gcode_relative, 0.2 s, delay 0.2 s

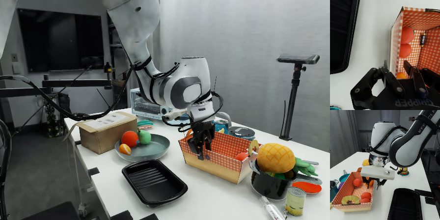R 609 72 80, 22 3 -97, 96 16 22, 49. Camera 91 -381 421, 59 77 -25, 79 -61 -2

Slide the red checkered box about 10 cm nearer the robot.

G91 G1 X-0.2 Y0.3 Z-0.1 A0.0 B-0.2 C0.0 S9.2
